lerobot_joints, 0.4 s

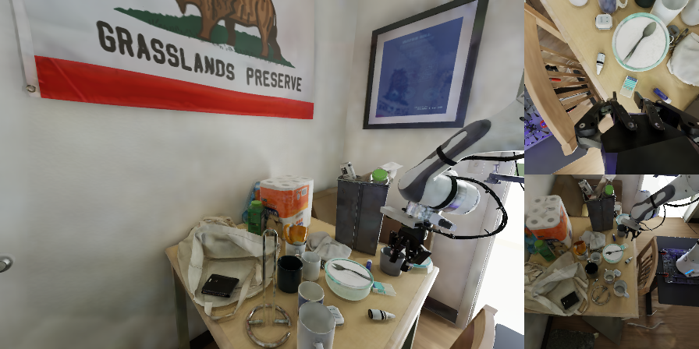R joints -13 6 -12 -141 33 143 68, 441 -160 132, 12 28 -95, 86 -51 -4, 44. Camera 262 582 563, 77 -60 -20, -61 -79 2
{"j1.pos": -13.0, "j2.pos": 6.2, "j3.pos": -12.5, "j4.pos": -141.5, "j5.pos": 32.8, "j6.pos": 142.6, "j7.pos": 67.7, "grip.pos": 50}

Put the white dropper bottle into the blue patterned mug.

{"j1.pos": -17.3, "j2.pos": 9.7, "j3.pos": -10.3, "j4.pos": -144.1, "j5.pos": 58.5, "j6.pos": 132.3, "j7.pos": 44.3, "grip.pos": 50}
